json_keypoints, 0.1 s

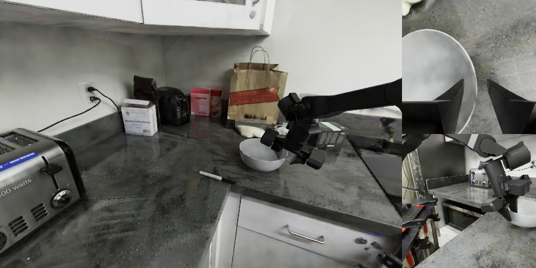R 533 -158 53, 36 -24 -90, -84 -51 -20, 35. Camera 153 331 407, 83 -36 -43, -40 -92 1
{"arm": {"points": [490.4, -128.7, 160.9, 556.4, -143.5, 57.9, 510.0, -171.6, 47.1]}}

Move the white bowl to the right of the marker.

{"arm": {"points": [489.1, -127.6, 165.6, 572.1, -132.0, 66.6, 491.6, -180.9, 47.9]}}
